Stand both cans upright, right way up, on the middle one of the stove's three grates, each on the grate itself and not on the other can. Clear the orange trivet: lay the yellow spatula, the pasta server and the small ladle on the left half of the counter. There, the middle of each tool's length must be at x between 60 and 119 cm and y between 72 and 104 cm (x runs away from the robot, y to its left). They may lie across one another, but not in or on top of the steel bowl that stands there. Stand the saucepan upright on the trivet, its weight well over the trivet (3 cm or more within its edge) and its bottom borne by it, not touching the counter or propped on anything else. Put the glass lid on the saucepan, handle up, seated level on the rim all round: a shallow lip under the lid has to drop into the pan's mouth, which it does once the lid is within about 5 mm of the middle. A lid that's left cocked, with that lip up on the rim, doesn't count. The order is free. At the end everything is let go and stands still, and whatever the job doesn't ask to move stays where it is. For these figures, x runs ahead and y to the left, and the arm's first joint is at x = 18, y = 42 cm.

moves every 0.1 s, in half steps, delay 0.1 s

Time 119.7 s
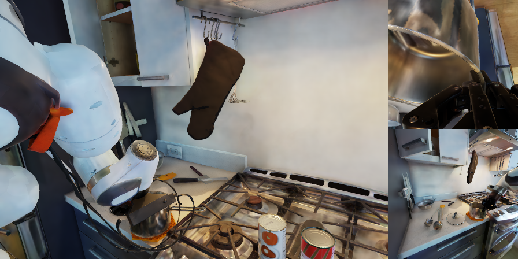C515 R432620425464581547425505434007e443494309

R516506526511496487493
R520504528511496487493
R521500530511498487493
R520500532511498487493
R518498536511498487493
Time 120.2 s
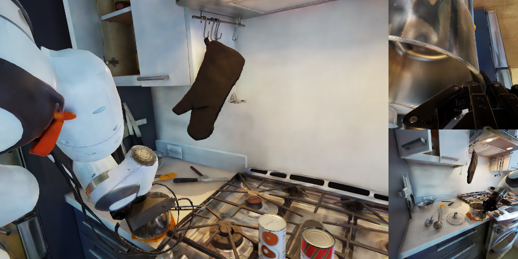C515 R432622423464580547426505433007e444495309

R518496536509498487493
R517494538509498487493
R517494538509498487493e515504523
R517494538509498487493e515504523
R517492538510498489493
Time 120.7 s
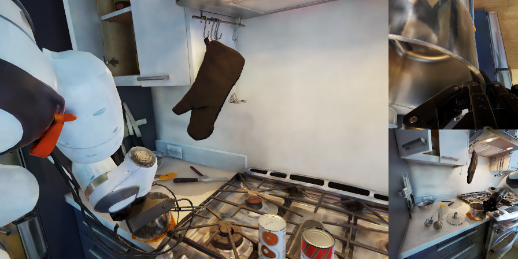C515 R432623423465581547426507433007e444495309

R517490538509500491493
R517490538509500491493
R517490538509500491493
R517490538509500491528
R517490538509500491528
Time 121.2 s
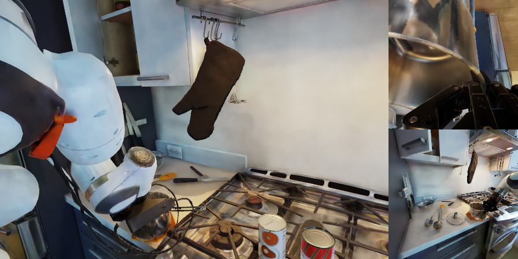C515 R432623423465581547426507433008e445496309

R517490538508500493527
R509490531507500495518
R505492521506500496509
R504494511
R505494507
